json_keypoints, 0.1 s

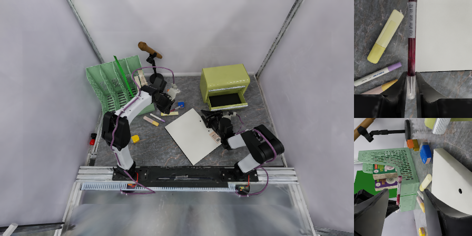R 340 -121 104, 91 35 -22, -19 -11 -98, 49. L 348 95 121, 20 -45 -87, -80 -59 12, 10. Camera -165 7 948, 49 3 -87, 1 -100 -3
{"right": {"points": [230.8, -163.4, 129.7, 346.8, -117.6, 137.4, 333.6, -125.2, 69.7]}, "left": {"points": [324.3, 148.8, 225.9, 336.4, 85.9, 123.3, 360.2, 103.6, 119.6]}}

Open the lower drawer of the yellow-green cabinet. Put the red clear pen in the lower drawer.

{"right": {"points": [235.9, -91.4, 141.2, 353.3, -53.3, 161.1, 344.9, -56.0, 91.4]}, "left": {"points": [345.3, 141.5, 235.1, 356.2, 65.7, 142.2, 374.6, 73.4, 140.2]}}
